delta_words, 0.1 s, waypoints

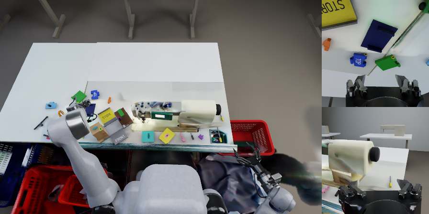R 432 982 225, -34 29 90, 94 1 35, 88. L -559 1033 543, -33 69 64, -91 -6 -40, 70. Camera 1171, -2 90 44, 100 2 0

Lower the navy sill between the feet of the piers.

L left 10 down 71 away 28 tipnear 23 cw 21 tipright 6 open 1
